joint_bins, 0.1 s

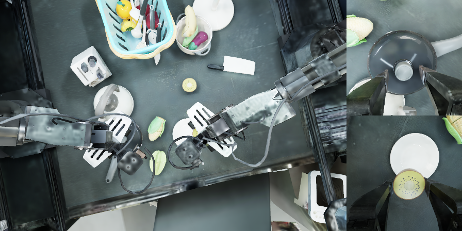R joints 19 13 17 3 44 -10, -153 -56 78, -13 23 -96, 89 46 0, 42. L joints -18 -2 39 -8 44 37, -115 175 67, -13 -10 -99, -63 78 0, 45. Camera -118 20 727, 5 -2 -100, -22 -97 0

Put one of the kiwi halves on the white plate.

128 133 126 128 126 128 111 128 124 127 128 133 128 169
